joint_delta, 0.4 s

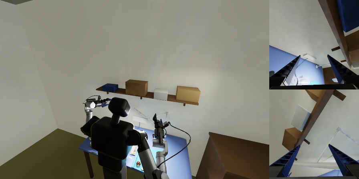R joints 30 -39 -22 -144 -53 -3 -40, 381 -316 498, 94 13 31, 33 -55 -77, 103. L joints -28 37 48 -123 67 88 47, 468 346 515, 93 -30 -23, 0 -61 79, 99. Camera -552 -384 1150, 88 32 -35, 34 -94 0

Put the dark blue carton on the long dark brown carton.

R453492456504460563539500 L479515516531518502478499
